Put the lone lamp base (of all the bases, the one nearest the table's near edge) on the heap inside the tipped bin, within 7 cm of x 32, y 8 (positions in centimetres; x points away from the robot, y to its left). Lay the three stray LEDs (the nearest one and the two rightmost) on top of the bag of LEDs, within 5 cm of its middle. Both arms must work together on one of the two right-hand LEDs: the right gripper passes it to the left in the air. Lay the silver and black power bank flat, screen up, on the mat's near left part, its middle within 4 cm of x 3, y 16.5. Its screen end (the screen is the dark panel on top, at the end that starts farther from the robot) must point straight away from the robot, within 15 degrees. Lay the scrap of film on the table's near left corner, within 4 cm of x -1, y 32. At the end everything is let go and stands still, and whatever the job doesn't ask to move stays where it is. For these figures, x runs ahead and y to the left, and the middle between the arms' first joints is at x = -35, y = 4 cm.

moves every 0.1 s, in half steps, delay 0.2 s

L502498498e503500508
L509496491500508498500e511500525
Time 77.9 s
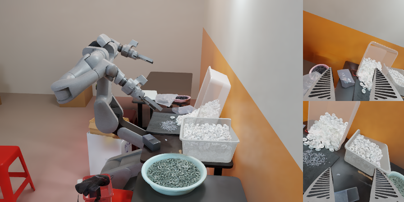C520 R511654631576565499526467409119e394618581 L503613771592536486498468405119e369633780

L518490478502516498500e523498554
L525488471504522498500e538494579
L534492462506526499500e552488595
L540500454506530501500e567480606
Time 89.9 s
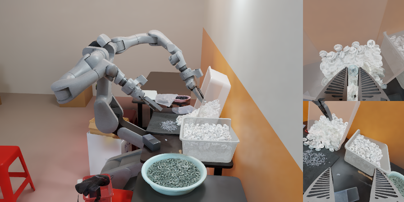C520 R511654631576565499526467409119e394618581 L589664695554582480464500407030e504560780

L496502498
L496502498
hold
hold
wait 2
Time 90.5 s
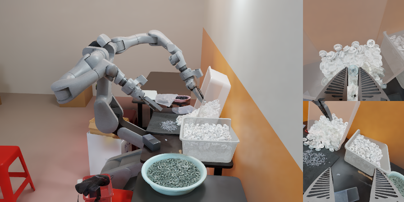C520 R511654631576565499526467409119e394618581 L588664695553582480464500407030e504560780

L506510499
L514518499
L516524498
L516526498
L514528499e506500479
L514528499e506498479
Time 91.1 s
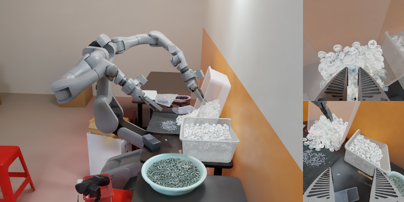C520 R511654631576565499526467409119e394618581 L591667695553582480465500406030e505561777

L521512494
L520512496
L512516499
L506514499
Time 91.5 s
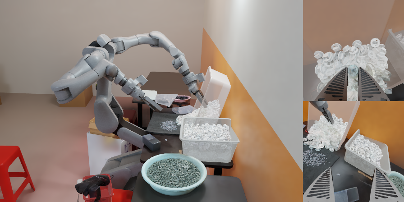C520 R511654631576565499526467409119e394618581 L594672695553582480464500407030e506562774

L504510500500500498518
L502506500500500498518
L502504500500500500513
hold
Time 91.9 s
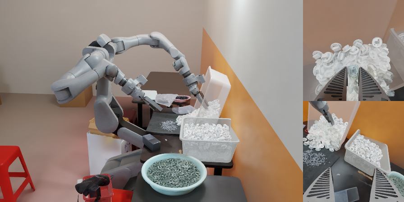C520 R511654631576565499526467409119e394618581 L594674694553582480465500407045e507563774

L494492501
L486484501
L484474504500500500492
L486470503498500498492e489470507
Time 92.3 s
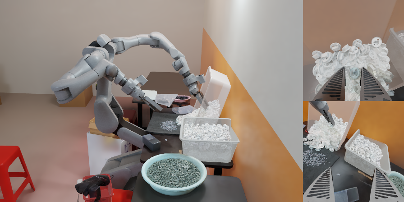C520 R511654631576565499526467409119e394618581 L593673694553582480464500407046e506562774

L492480503498500498484e492474501
L498472498498500498484
L492472499500500500488
L492482501
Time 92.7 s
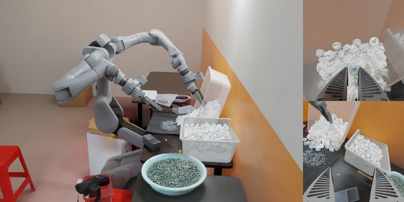C520 R511654631576565499526467409119e394618581 L590668695553582479464500407021e505558776

L492482501
L488478501
L492482503
L498492502
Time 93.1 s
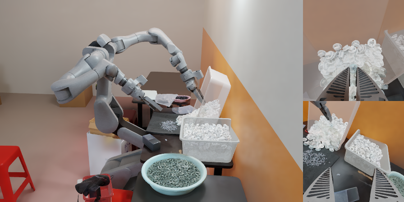C520 R511654631576565499526467409119e394618581 L589665695553582480464500407018e504556776

Le498490496
Le498490496
L502494496
L502496496
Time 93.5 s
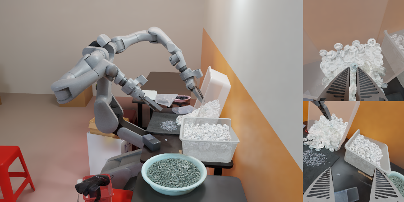C520 R511654631576565499526467409119e394618581 L588665696553582480464501407018e503555777

hold
hold
hold
hold
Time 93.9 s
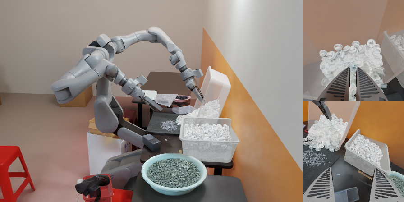C520 R511654631576565499526467409119e394618581 L588664695553582480464500407018e503554776

hold
L468520483503506506500e503498488
L387572451514526521500e510496455
L286626433528550539500e516494416
L214650454537562553500e513494388
L203632502544562554500e504496381
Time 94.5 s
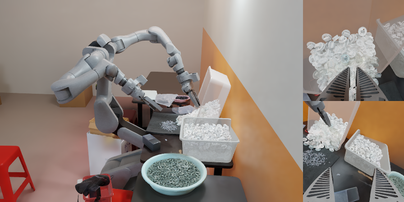C520 R511654631576565499526467409119e394618581 L566678687537591480449502414018e504554768

L247592539541552546500e497498394
L338550544527534529500e495500430
L434518525511516511500e497498470
L485504508504504504500
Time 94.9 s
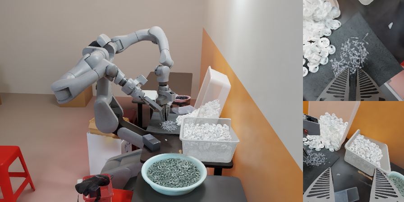C520 R511654631576565499526467409119e394618581 L517699691501600498422500437018e505553750

hold
hold
hold
hold
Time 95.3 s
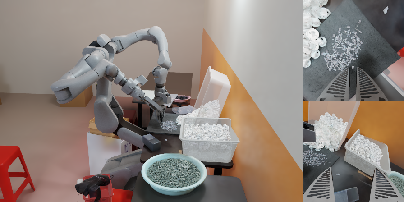C520 R511654631576565499526467409119e394618581 L515699692500600499421500438018e505553747

hold
hold
hold
hold
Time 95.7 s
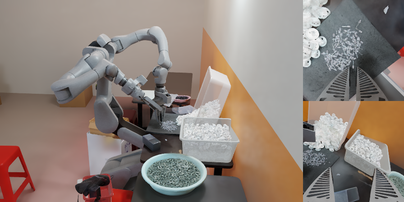C520 R511654631576565499526467409119e394618581 L515699692500600500421500438018e505553747

L498504500500502500494
L498508500500502500494
L500510502
L502510502500504498500
L502508500
L500508500
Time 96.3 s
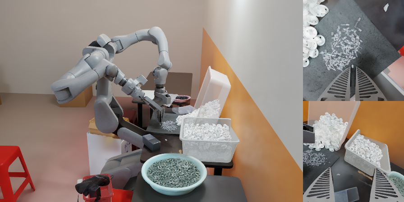C520 R511654631576565499526467409119e394618581 L514701692499600500421499439012e505554747

L502508498
L504506498
L504506498
L506506497
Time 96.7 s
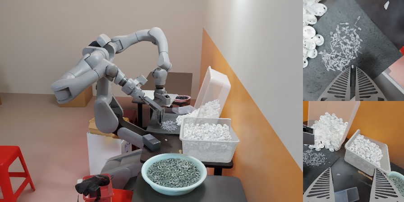C520 R511654631576565499526467409119e394618581 L513702693499600500420499440012e506555747

L506506497
L506504497
L506504497
L506506497
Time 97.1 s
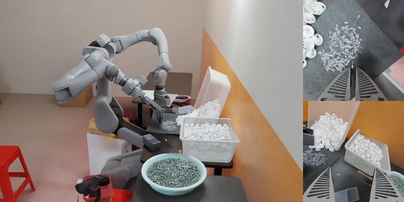C520 R511654631576565499526467409119e394618581 L513703693499600500420499440012e506556747

L506506497
L506504495
L508504495
L508506497
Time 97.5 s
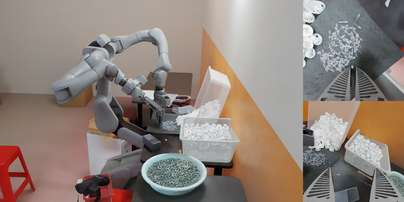C520 R511654631576565499526467409119e394618581 L513704693499600500420499440012e506556746

L506506497
L506504497
L506504497
L506504497
L506504497
L506504497
L506504497
L506504497
L506504497
L506504497
L506504497
L506504497
L506504497
L506504497
L506504497
L506502497
L506502497
L506502497500500498495
L506502497500500498495
L506502497500500498495
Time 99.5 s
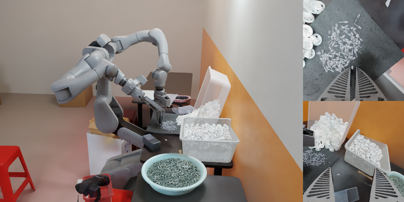C520 R511654631576565499526467409119e394618581 L513704693499600500420499440006e506557746

L508500497
L508500499
L508500499
L508490499498500498504
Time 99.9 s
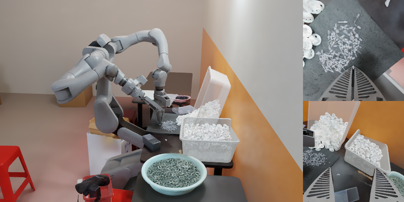C520 R511654631576565499526467409119e394618581 L513704693499600500420499440003e506556746

L508478499
L506470497
L502466498
L500466500
L502466500
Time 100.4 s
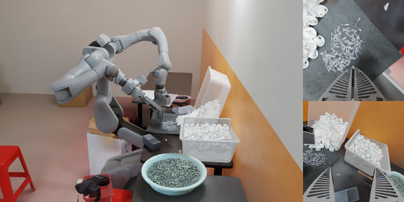C520 R511654631576565499526467409119e394618581 L514699692500600499420499440003e505553748

L502468500
L500470500
L500480502
L502490502
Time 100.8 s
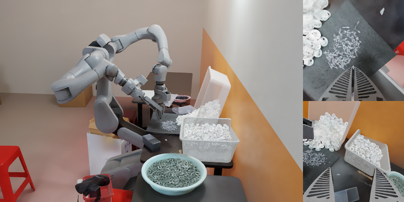C520 R511654631576565499526467409119e394618581 L514694692500600499420499440003e504550748

L500496500
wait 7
L515498509500496498500e501498506
L555496531498488496500e501496530
L607492564493476493500e500494562
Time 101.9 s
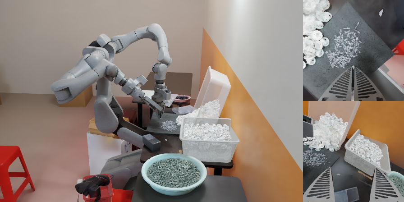C520 R511654631576565499526467409119e394618581 L516693694500600499421500438003e503548753

L649486600489466487500e495492593
L664480634486458485500e487492616
L661478661484454485500e477498627
L641484681482452486500e465504632
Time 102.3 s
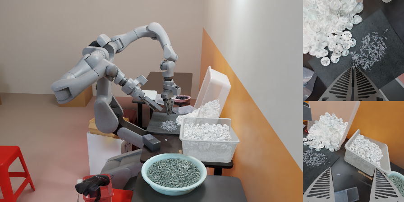C520 R511654631576565499526467409119e394618581 L539691712507600494435500424003e502548766

L607492688483454488500e457512629
L574500678483460490500e451520615
L545506652485466493500e453522595
L523510614489474495500e461522570
